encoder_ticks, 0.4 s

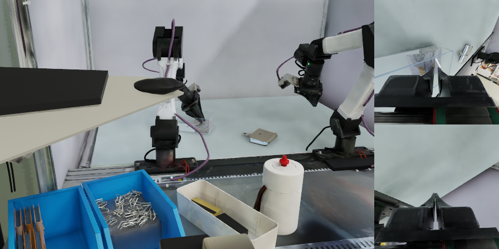R joints 14 66 49 -52 7 -58, 240 -301 124, 38 -4 -92, 87 -33 37, 0. L joints -12 114 75 -40 39 3, 331 127 51, 2 -65 -76, -32 -72 61, 8. Camera -1033 393 534, 93 -14 -35, -15 -99 0
2205,2799,2609,1454,2131,1388,0,1913,3344,2900,1591,2494,2080,8

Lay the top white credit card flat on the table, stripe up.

2205,2799,2609,1454,2131,1388,0,2008,3405,3013,1457,2508,2213,22
